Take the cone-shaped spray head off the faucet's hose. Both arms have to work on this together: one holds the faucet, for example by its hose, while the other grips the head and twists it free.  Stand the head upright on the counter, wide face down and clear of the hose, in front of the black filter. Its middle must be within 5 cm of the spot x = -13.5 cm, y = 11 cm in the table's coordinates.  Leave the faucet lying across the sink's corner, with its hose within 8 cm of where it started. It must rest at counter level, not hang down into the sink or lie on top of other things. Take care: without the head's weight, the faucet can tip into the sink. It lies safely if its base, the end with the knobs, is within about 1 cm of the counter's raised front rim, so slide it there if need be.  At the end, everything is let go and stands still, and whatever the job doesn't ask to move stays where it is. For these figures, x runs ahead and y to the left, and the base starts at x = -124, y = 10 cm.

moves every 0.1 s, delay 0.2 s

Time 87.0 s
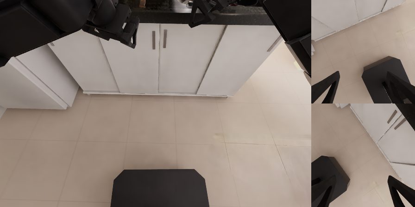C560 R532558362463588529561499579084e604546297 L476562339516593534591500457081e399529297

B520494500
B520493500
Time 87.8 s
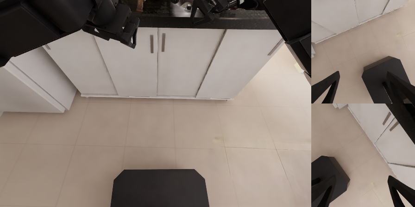C560 R532558362463588529561499579084e604546297 L476562339516593534591500457081e399529297

B520493500
B520493500
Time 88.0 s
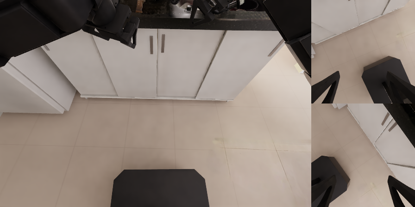C560 R532558362463588529561499579084e604546297 L476562339516593534591500457081e399529297

B520493500
B520493500
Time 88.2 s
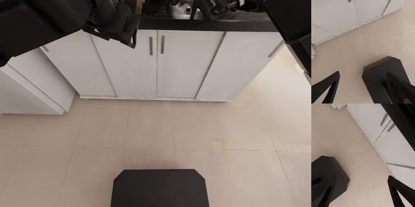C560 R532558362463588529561499579084e604546297 L476562339516593534591500457081e399529297

B519493500
B519494500
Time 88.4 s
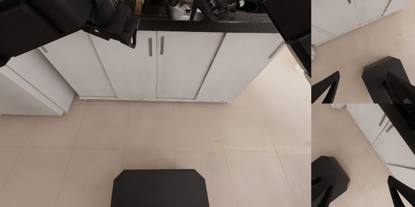C560 R532558362463588529561499579084e604546297 L476562339516593534591500457081e399529297

B519494500
B519494500
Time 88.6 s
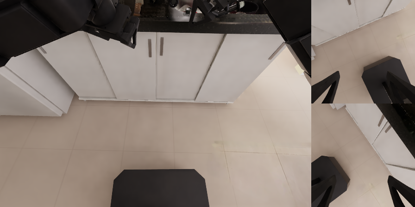C560 R532558362463588529561499579084e604546297 L476562339516593534591500457081e399529297

B520493500
B520493500
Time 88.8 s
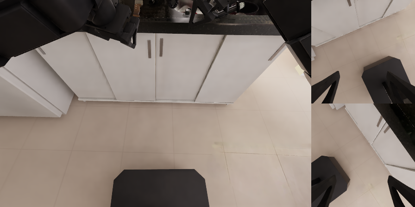C560 R532558362463588529561499579084e604546297 L476562339516593534591500457081e399529297

B520493500
B520493500
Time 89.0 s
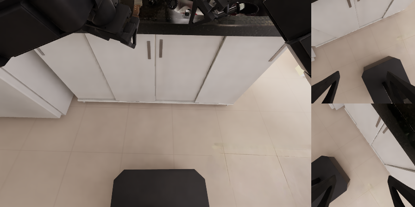C560 R532558362463588529561499579084e604546297 L476562339516593534591500457081e399529297

B520494500
B520494500
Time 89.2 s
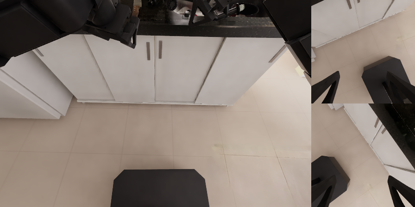C560 R532558362463588529561499579084e604546297 L476562339516593534591500457081e399529297

B519494500
B519493500
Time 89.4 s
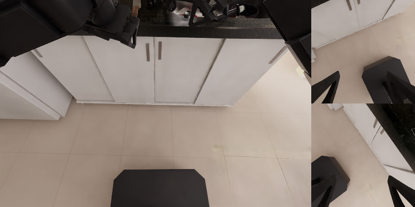C560 R532558362463588529561499579084e604546297 L476562339516593534591500457081e399529297

B519493500
B520493500
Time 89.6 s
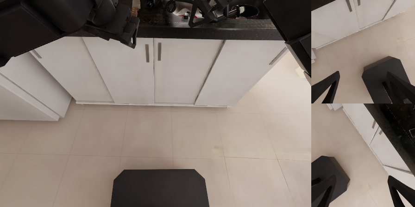C560 R532558362463588529561499579084e604546297 L476562339516593534591500457081e399529297

B520493500
B520493500
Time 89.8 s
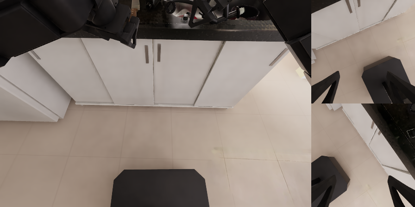C560 R532558362463588529561499579084e604546297 L476562339516593534591500457081e399529297

B520493500
B520494500
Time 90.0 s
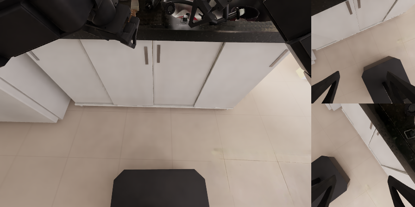C560 R532558362463588529561499579084e604546297 L476562339516593534591500457081e399529297

B519494500
B519494500
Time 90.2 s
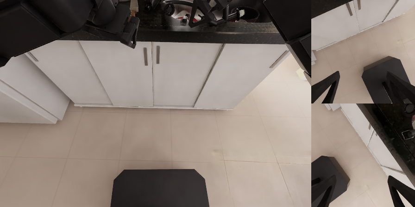C560 R532558362463588529561499579084e604546297 L476562339516593534591500457081e399529297

B519494500
B520493500
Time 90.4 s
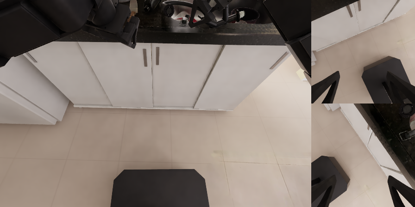C560 R532558362463588529561499579084e604546297 L476562339516593534591500457081e399529297

B520493500
B520493500
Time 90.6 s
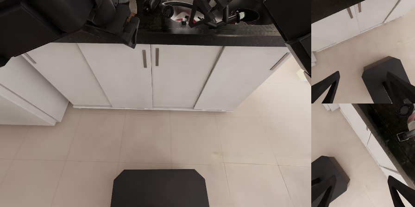C560 R532558362463588529561499579084e604546297 L476562339516593534591500457081e399529297

B520493500
B520493500
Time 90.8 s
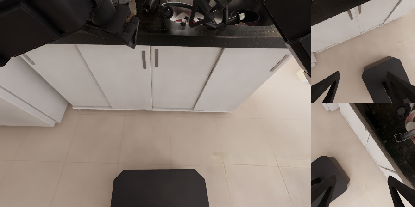C560 R532558362463588529561499579084e604546297 L476562339516593534591500457081e399529297

B519494500
B519494500
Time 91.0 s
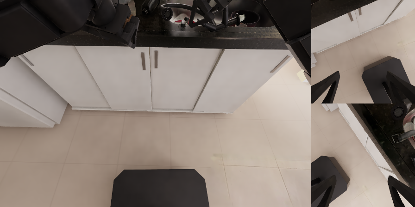C560 R532558362463588529561499579084e604546297 L476562339516593534591500457081e399529297

B519494500
B520493500
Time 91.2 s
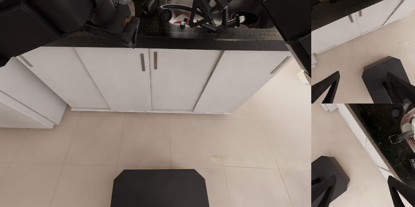C560 R532558362463588529561499579084e604546297 L476562339516593534591500457081e399529297

B520493500
B520493500
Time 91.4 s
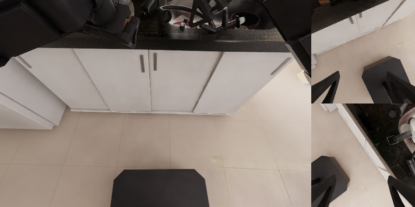C560 R532558362463588529561499579084e604546297 L476562339516593534591500457081e399529297

B520493500
B520493500
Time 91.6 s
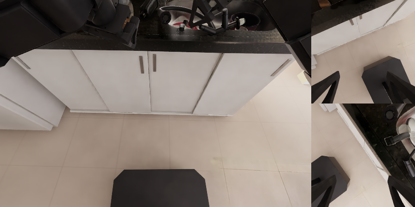C560 R532558362463588529561499579084e604546297 L476562339516593534591500457081e399529297

B520494500
B520494500
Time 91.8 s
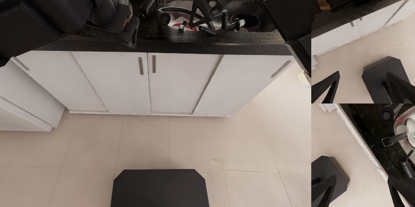C560 R532558362463588529561499579084e604546297 L476562339516593534591500457081e399529297

B519494500
B519493500
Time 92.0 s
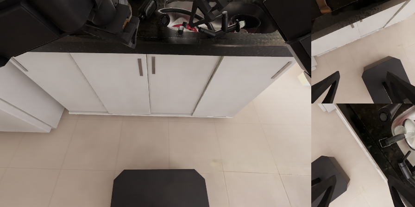C560 R532558362463588529561499579084e604546297 L476562339516593534591500457081e399529297

B519493500
B519493500
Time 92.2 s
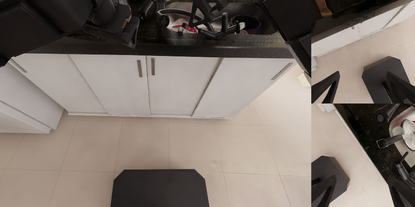C560 R532558362463588529561499579084e604546297 L476562339516593534591500457081e399529297

B520493500
B520494500
